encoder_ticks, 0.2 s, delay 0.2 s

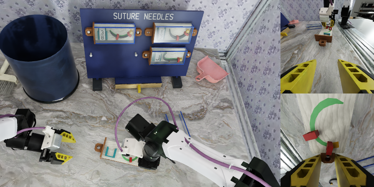R joints 44 91 60 -56 0 -33, 199 -116 59, 3 1 -100, 97 -24 2, 28. L joints -1 103 47 -49 69 106, 230 149 71, -10 -93 -35, -100 10 2, 48. Camera -1 2 841, 51 -11 -85, -4 -99 11
2548,3088,2727,1408,2051,1674,28,2031,3221,2579,1486,2835,3256,48

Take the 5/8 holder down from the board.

2546,3094,2733,1390,2048,1666,14,2031,3221,2579,1486,2835,3256,47
